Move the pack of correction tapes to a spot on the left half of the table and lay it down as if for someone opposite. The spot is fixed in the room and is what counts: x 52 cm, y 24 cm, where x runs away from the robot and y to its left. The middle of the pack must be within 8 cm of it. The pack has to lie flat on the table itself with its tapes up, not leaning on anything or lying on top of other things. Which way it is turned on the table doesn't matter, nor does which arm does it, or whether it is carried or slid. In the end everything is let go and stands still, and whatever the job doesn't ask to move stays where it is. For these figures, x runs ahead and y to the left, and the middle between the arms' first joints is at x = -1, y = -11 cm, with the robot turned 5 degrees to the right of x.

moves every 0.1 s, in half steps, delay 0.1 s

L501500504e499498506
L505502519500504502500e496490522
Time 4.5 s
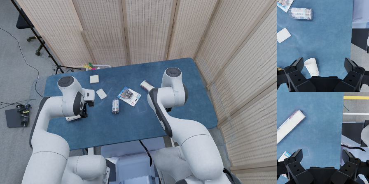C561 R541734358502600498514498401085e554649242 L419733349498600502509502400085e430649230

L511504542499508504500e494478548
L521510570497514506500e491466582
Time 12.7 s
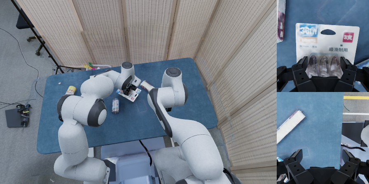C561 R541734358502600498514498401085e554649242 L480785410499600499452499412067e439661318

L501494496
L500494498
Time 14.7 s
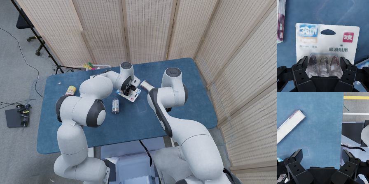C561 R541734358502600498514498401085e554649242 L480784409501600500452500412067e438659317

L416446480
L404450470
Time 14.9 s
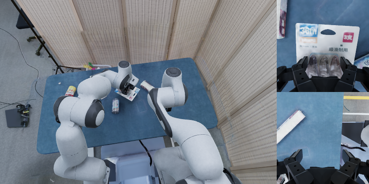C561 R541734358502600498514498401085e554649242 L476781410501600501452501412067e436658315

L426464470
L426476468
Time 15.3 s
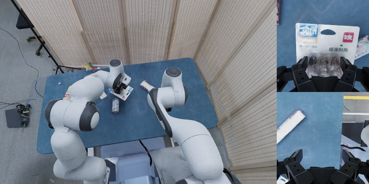C561 R541734358502600498514498401085e554649242 L464776408501600501452501412067e432653310

L434492473
L429492474
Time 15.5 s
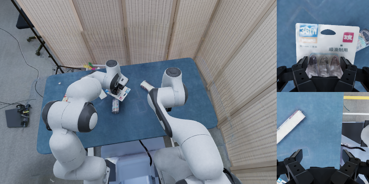C561 R541734358502600498514498401085e554649242 L458776407501600500452500412067e431652308

L425492476
L417492474
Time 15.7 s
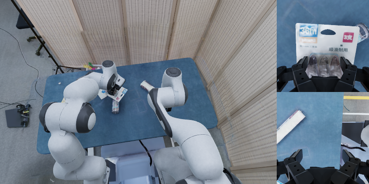C561 R541734358502600498514498401085e554649242 L452776405500600499452500412067e430651307

L435494479
L431492478
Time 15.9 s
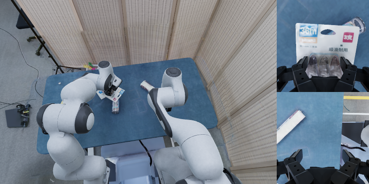C561 R541734358502600498514498401085e554649242 L446776404500600499452499412067e428650305

L429492478
L419494477
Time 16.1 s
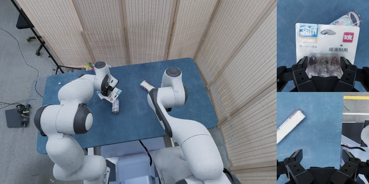C561 R541734358502600498514498401085e554649242 L441776403500600499452499412067e427650304

L436494479
L431494478
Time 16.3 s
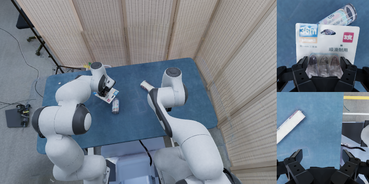C561 R541734358502600498514498401085e554649242 L435776402500600499452499412067e426649303

L429492478
L419492477
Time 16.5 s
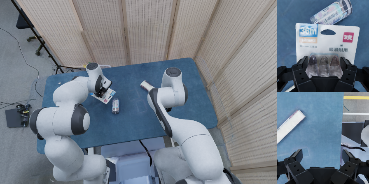C561 R541734358502600498514498401085e554649242 L429776401500600499452499412067e425649302

L436492481
L432496481
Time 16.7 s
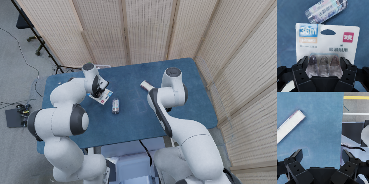C561 R541734358502600498514498401085e554649242 L423775400500600499452499412067e424648301

L430500480
L420504479
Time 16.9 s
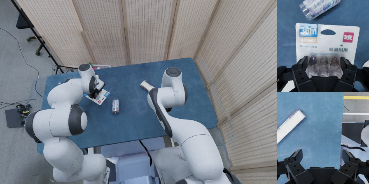C561 R541734358502600498514498401085e554649242 L418775399500600499452499412067e422648300

L440502482
L438514482
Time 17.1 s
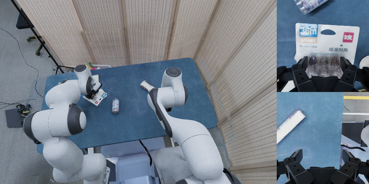C561 R541734358502600498514498401085e554649242 L412776398500600499452500412067e421648300

L440526484
L434538483
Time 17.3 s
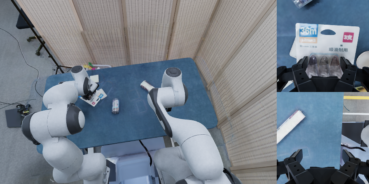C561 R541734358502600498514498401085e554649242 L407777396500600499452500412067e420648300

L449534488
L457554493
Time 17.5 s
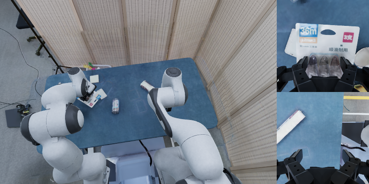C561 R541734358502600498514498401085e554649242 L402779395500600500452500412067e419648300

L466572498
L469584501
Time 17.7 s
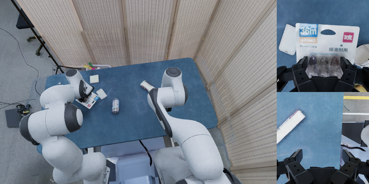C561 R541734358502600498514498401085e554649242 L398782394500600500452500412067e418649301

L475574502
L483570503
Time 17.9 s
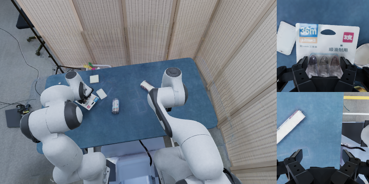C561 R541734358502600498514498401085e554649242 L396787393500600500452500412067e416650304

L489560506
L492552509
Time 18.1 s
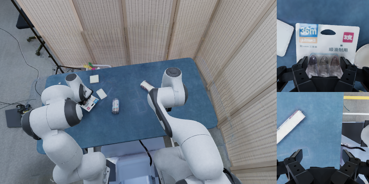C561 R541734358502600498514498401085e554649242 L394792392500600500453500412067e415652307

L494544509
L496538510
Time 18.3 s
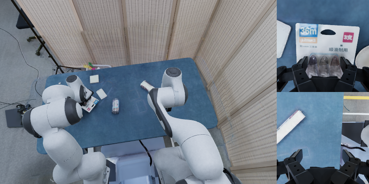C561 R541734358502600498514498401085e554649242 L394795392500600500453500412067e414654309

L496534512
L496530512
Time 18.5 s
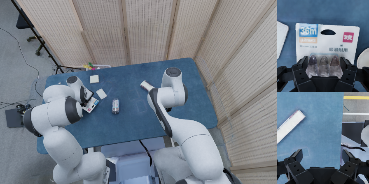C561 R541734358502600498514498401085e554649242 L394798392501600500453500412067e414655311

L496524513
L496524513
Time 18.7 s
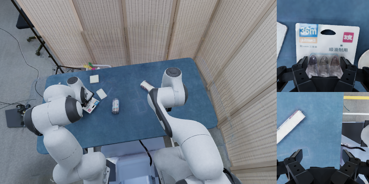C561 R541734358502600498514498401085e554649242 L394799392501600500453500412067e413655311

L496524513
L494524513
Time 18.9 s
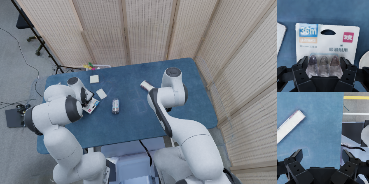C561 R541734358502600498514498401085e554649242 L394800392501600500453500412067e413656312

L494524513
L494520513
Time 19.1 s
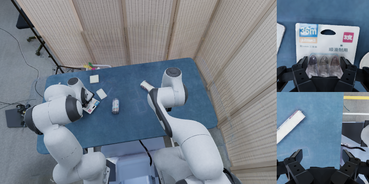C561 R541734358502600498514498401085e554649242 L394801392501600500453500412067e413656313

L495514515
L495512515
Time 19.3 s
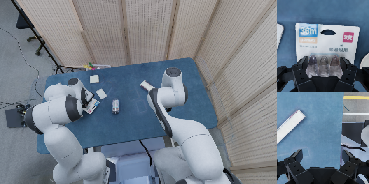C561 R541734358502600498514498401085e554649242 L394802391501600500453500412067e413657313

L495510515
L495508515
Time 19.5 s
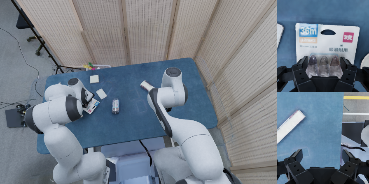C561 R541734358502600498514498401085e554649242 L394802392501600500453500412067e413657314

L496508510
L499506506
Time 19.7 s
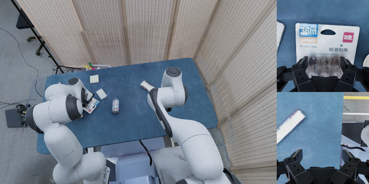C561 R541734358502600498514498401085e554649242 L394803393501600500452500412067e413658314

hold
hold
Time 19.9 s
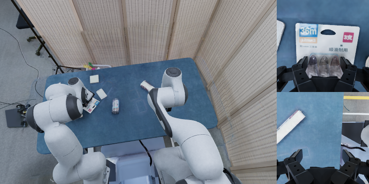C561 R541734358502600498514498401085e554649242 L394804394501600500452500412067e412658315

L501496496
L501494496
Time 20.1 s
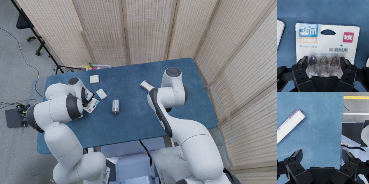C561 R541734358502600498514498401085e554649242 L394804394501600500452500412067e412659316

L501494496
L501494496
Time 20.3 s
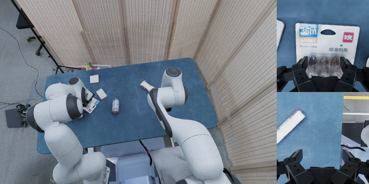C561 R541734358502600498514498401085e554649242 L394804394501600500452500412067e412659316

L501494496
L501494496
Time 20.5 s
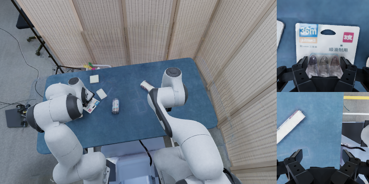C561 R541734358502600498514498401085e554649242 L394804394500600500451500413067e412659316

L501494496
L501494496
L500496498
L500496498
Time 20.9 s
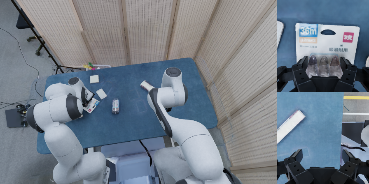C561 R541734358502600498514498401085e554649242 L394804394500600499451500413067e412659315

hold
hold
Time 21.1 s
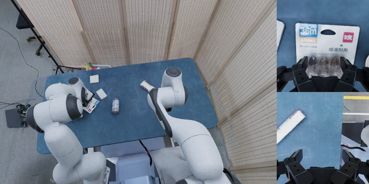C561 R541734358502600498514498401085e554649242 L393803394500600500451500413067e412658315

hold
L503502496
L503502496
L503502496
L503502496500500500519
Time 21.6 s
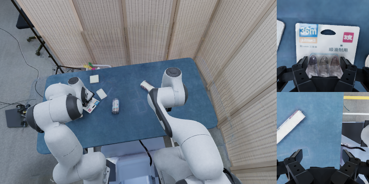C561 R541734358502600498514498401085e554649242 L393803394500600500452500413067e412658315

L503500496500500500519
L500500498500500500519
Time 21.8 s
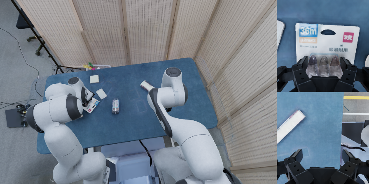C561 R541734358502600498514498401085e554649242 L394803394500600499452500412070e412658315

L500498498502500500513
L500478498
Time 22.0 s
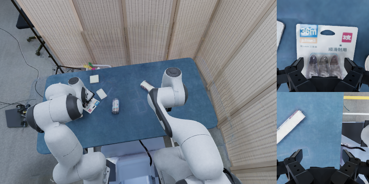C561 R541734358502600498514498401085e554649242 L394803394500600499452500412085e412658315

L500460500
L500422500
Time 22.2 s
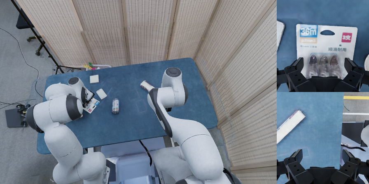C561 R541734358502600498514498401085e554649242 L394803394500600500452500412085e413658314

L500392498
L501374496
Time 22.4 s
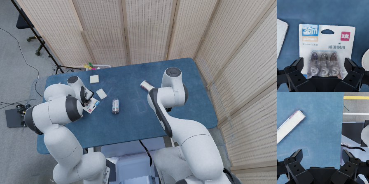C561 R541734358502600498514498401085e554649242 L393798394500600500452500412085e413656312

L503368494
L505408493
